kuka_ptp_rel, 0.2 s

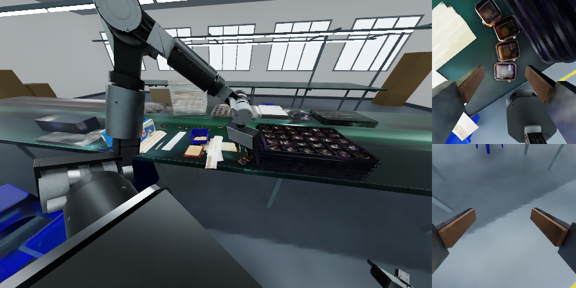R joints 111 -78 -86 -79 18 52 -9, 711 -447 -342, 76 4 -65, 3 -100 -2, 74. L joints -67 89 57 -109 -147 40 -48, 581 246 64, 31 -2 -95, -7 -100 -1, 56. Torso joints 338. Base. Head 40 33. Camera 114 36 437, 64 54 -55, 64 -77 0

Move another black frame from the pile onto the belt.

L: PTP_REL {A1 0.23, A2 -0.38, A3 -0.43, A4 -0.19, A5 0.74, A6 0.12, A7 -0.66}
L: GRIP(54.8)
